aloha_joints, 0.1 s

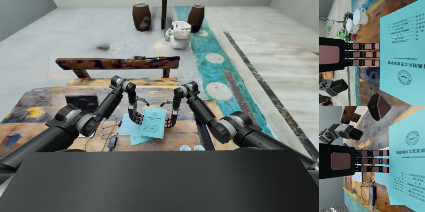R joints 149 -107 -113 -35 10 97 127, 563 -16 211, 80 21 -57, -60 41 -69, 117, tips -37 85 165, 82 204 221, 78 234 197, 77 252 164. L joints 25 99 123 36 -16 -100 74, 575 102 203, 72 -40 -57, 64 8 76, 118, tips -33 -92 164, 67 -214 207, 64 -237 179, 60 -260 150. Torso joints 16. Base. Camera 112 2 963, 55 0 -84, -1 -100 0
[0.443, 1.731, 2.141, 0.625, -0.277, -1.753, 1.300, 0.96, -0.033, -0.092, 0.164, 0.067, -0.214, 0.207, 0.064, -0.237, 0.179, 0.060, -0.260, 0.150, 2.608, -1.876, -1.971, -0.615, 0.179, 1.686, 2.213, 1.00, -0.037, 0.085, 0.165, 0.082, 0.204, 0.221, 0.078, 0.234, 0.197, 0.077, 0.252, 0.164, 0.016, 0.000, 0.000, 0.000]

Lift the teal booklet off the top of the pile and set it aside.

[0.443, 1.731, 2.141, 0.625, -0.277, -1.753, 1.300, 0.96, -0.033, -0.092, 0.164, 0.067, -0.214, 0.207, 0.063, -0.237, 0.179, 0.060, -0.260, 0.150, 2.608, -1.876, -1.971, -0.615, 0.179, 1.686, 2.213, 1.00, -0.037, 0.085, 0.165, 0.082, 0.205, 0.221, 0.078, 0.233, 0.197, 0.077, 0.252, 0.164, 0.016, 0.001, -0.011, 0.000]
